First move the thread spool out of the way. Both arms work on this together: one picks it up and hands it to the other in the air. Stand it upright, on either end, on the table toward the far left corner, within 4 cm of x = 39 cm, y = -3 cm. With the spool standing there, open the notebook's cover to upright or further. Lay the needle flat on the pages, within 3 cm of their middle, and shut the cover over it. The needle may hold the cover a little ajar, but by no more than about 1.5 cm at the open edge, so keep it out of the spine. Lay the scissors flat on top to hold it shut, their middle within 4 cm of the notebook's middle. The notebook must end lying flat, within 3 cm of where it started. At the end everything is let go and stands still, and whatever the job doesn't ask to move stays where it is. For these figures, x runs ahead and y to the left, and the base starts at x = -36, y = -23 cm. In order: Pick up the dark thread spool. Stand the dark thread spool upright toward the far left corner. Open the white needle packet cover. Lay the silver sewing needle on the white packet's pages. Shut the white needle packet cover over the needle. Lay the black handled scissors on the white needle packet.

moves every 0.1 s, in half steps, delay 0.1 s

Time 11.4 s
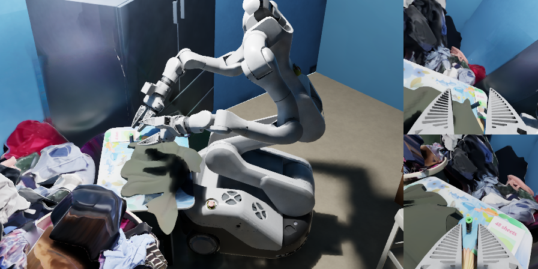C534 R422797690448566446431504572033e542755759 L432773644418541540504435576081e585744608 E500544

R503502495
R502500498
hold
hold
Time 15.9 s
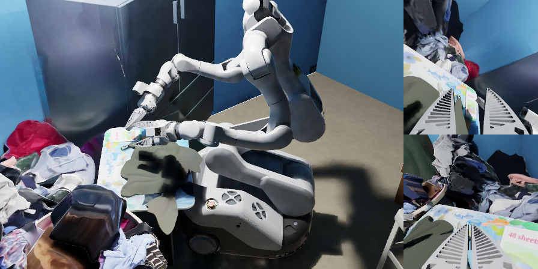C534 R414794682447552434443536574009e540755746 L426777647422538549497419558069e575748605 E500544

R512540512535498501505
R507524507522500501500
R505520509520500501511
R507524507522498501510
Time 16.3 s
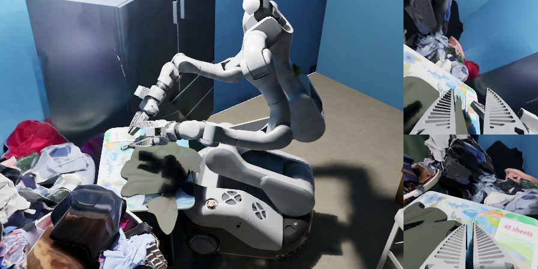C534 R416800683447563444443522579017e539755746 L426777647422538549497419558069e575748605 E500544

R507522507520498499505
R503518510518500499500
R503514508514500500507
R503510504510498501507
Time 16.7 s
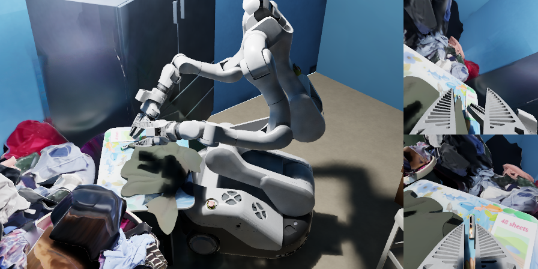C534 R418804684447570451442513580024e538755745 L426777647422538549497419558069e575748605 E500544

R501510506510498501500
R501512508512500500500
R503512508512500500500
R503510504510500501500
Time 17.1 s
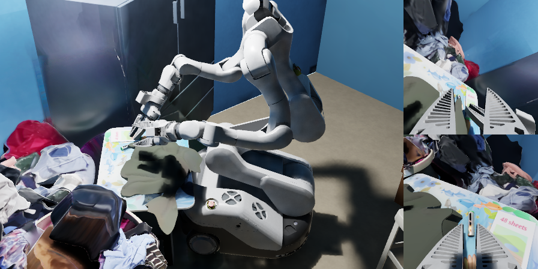C534 R419806685448572455441508581027e538755745 L426777647422538549497419558069e575748605 E500544

R499504504506500501500
Re493498509
Re493498509
R499500504
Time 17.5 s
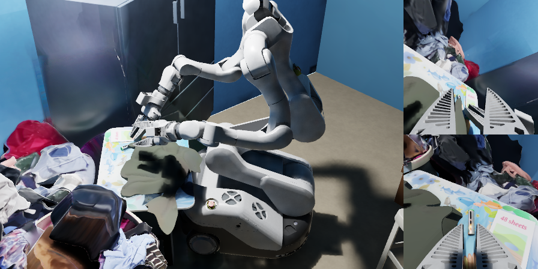C534 R419807685447573457442506581027e537755745 L426777647422538549497419558069e575748605 E500544

hold
hold
hold
hold
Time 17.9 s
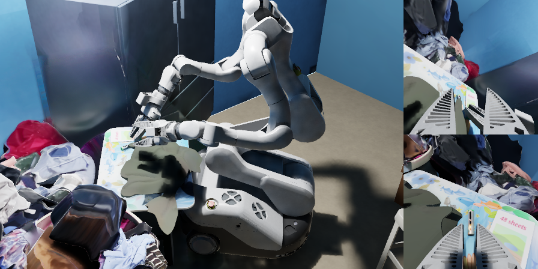C534 R419807685447573457441505581027e537754745 L426777647422538549497419558069e575748605 E500544

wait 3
R494524499
R485546494502502500500
R485542494
R490526489
R493512491
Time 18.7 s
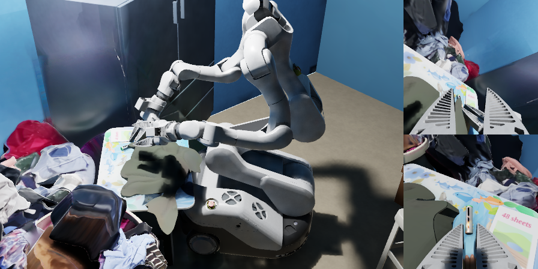C534 R417815685447574459442504581027e537754744 L426777647422538549497419558069e575748605 E500544

R495506493 Le502494488
R495500495498500502495 Le502494488
R497500496498500500495
R499500496500500500492
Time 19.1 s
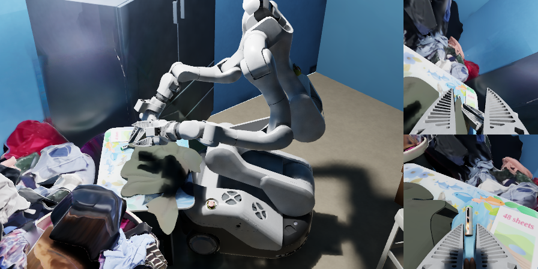C534 R416815684447574458442504581022e537754744 L426777647422538549497419558069e575747604 E500544

R499502496500500500492
R500500498498500500492
R500500498498500500492
R500500498500500500495
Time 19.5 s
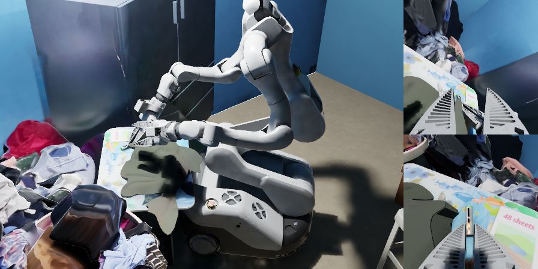C534 R416815684447574458442504581017e537754744 L426777647422538549497419558069e575747604 E500544

R502502500500500500495
R502484500500496502506 L494502503506500499495
R500466500503494504500 L490504503510500497495
R500446500505490507500 L483502507514500496495
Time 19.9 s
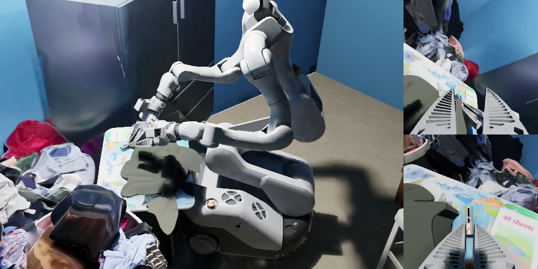C534 R416813684447573458441503580017e537754746 L425778648422537551496417555064e574748604 E500544

R500434498506486511500 L481504507515500494500
R496440499509482517500 L479506507517500493500
R495450497511478519500 L479506507517500493500
R491458495513474522500 L479506507517500493495
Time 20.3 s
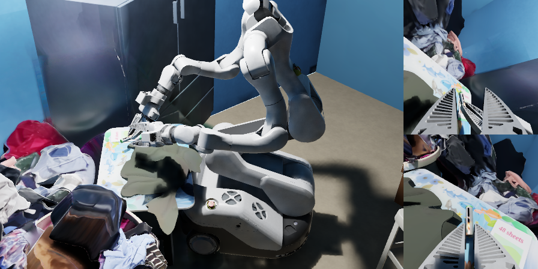C534 R417802682445570454431493572017e535753753 L421779650424534555492411544061e569749604 E500544

R487462496514470526500 L479506509517500493495
R489464494514470526500 L479506509517500493494
R489466495514470526500 L479504509517500493500e474502490
R491466491514470526500 L479504507517500493500e476500489
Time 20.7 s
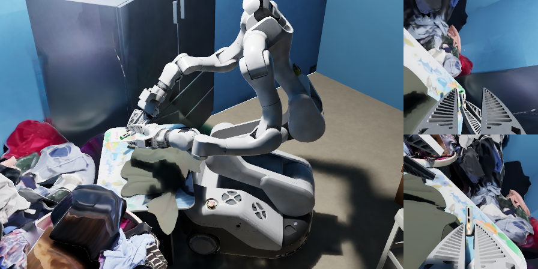C534 R415796680444565449420474555017e534750765 L418780653425530559487406531052e564751603 E500544

R489466494514470526500 L478508503517498493500
R491466491512470525500 L477506505517498493495
R491466491512470525500 L477504507519498493495
R491470493514470524500 L477504507517500493495
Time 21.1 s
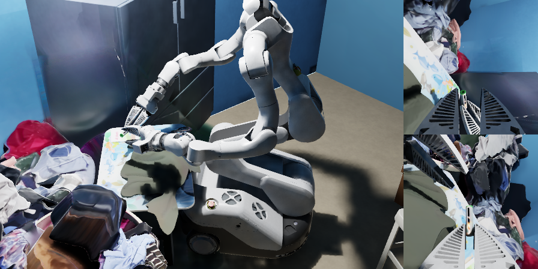C534 R414790678444560442417456534017e532746775 L414781654426525562482403518047e559751603 E500544

R491470493514472524500 L479506505518500495500
R493480497508484515500 L486502504510500497500
R495484497508486513500 L489500506508500497500
R497486494508484513500 L487500506510500497500
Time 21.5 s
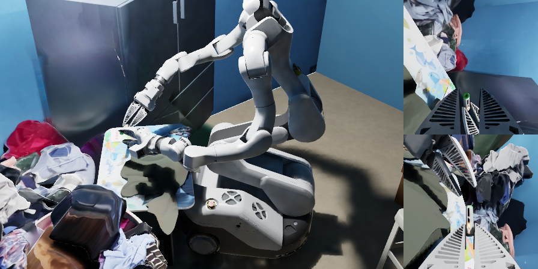C534 R413786677446557438420444519017e530742780 L411782655427522564479403509044e555752603 E500544

R497484494506484513500 L488502504510500497500
R497486496506486511500 L490500503508500499500
R499490496505488509500 L493500505506500499495
R497490496505490509500 L493498507506500499495e488496490
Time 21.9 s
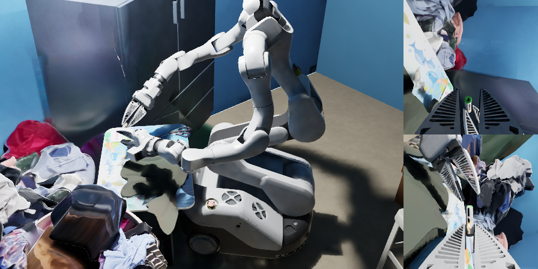C534 R412783676447555435423437509017e528740782 L409783656427520565477403504041e552752602 E500544

R499490496505488509500 L491498505508500499500e488496490
R499490496505488507500 L492502497506500497500
R498494498505494505500 L494498501
hold
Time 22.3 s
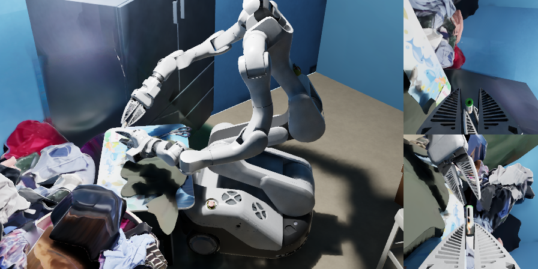C534 R412781675449554434426433502017e527739783 L408783657427518566475403499039e551752602 E500544

hold
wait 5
L501502520
L501502536
L501502536
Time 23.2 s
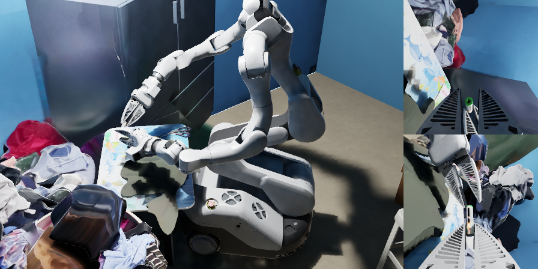C534 R412781675449554434426432501017e527738783 L408782661428518567476403500039e551752603 E500544

L503504520
L502504516
L500504516
L500504516
